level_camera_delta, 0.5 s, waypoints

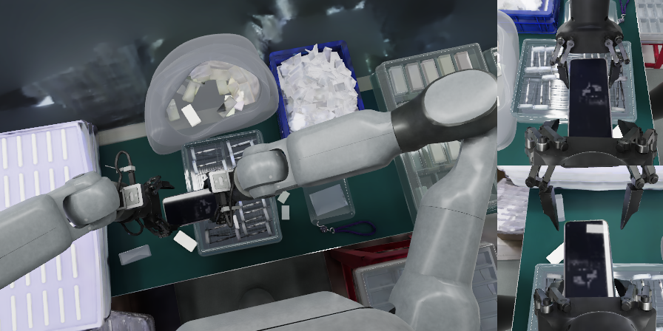R -97 1093 127, -41 91 -11, -22 1 97, 78. L -169 1051 114, 41 91 8, 21 0 -98, 89. Camera 1231, 0 98 20, 100 0 0

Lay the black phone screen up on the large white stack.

R499500500500500500485 L520544501500497500500
